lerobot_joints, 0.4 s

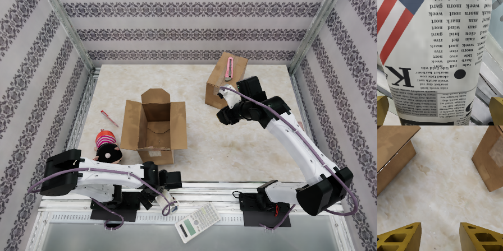R joints 27 73 74 -54 -10 -11, 283 -131 245, 46 42 -79, 66 -75 -2, 34. L joints -80 75 37 -52 1 53, 25 128 25, 0 1 -100, -71 71 1, 89. Camera -173 -6 934, 50 1 -87, 1 -100 -1
{"right_j1.pos": 27.0, "right_j2.pos": 73.2, "right_j3.pos": 74.5, "right_j4.pos": -54.0, "right_j5.pos": -9.8, "right_j6.pos": -11.0, "right_grip.pos": 36, "left_j1.pos": -79.7, "left_j2.pos": 75.3, "left_j3.pos": 36.5, "left_j4.pos": -51.8, "left_j5.pos": 0.7, "left_j6.pos": 53.1, "left_grip.pos": 96}

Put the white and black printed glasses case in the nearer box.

{"right_j1.pos": 27.0, "right_j2.pos": 72.7, "right_j3.pos": 74.4, "right_j4.pos": -54.0, "right_j5.pos": -9.8, "right_j6.pos": -11.4, "right_grip.pos": 37, "left_j1.pos": -79.7, "left_j2.pos": 75.3, "left_j3.pos": 36.5, "left_j4.pos": -51.8, "left_j5.pos": 0.7, "left_j6.pos": 53.1, "left_grip.pos": 93}
